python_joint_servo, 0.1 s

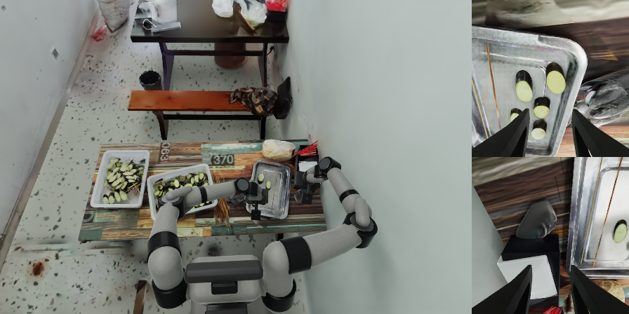R joints -62 68 -65 -85 -55 -57 -36, 406 -363 184, 8 -2 -100, 25 97 0, 35. L joints -54 4 -78 -83 -51 -20 -70, 383 -147 103, 17 -5 -98, 13 99 -3, 38. Camera -85 -16 1310, 51 -3 -86, -5 -100 1
right.servo_j([-1.075, 1.190, -1.130, -1.477, -0.968, -1.002, -0.635])
right.gripper.move(0.035)
left.servo_j([-0.949, 0.065, -1.360, -1.442, -0.897, -0.355, -1.216])
left.gripper.move(0.038)

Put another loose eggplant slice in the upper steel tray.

left.servo_j([-1.057, 0.318, -1.366, -1.688, -0.822, -0.359, -1.230])
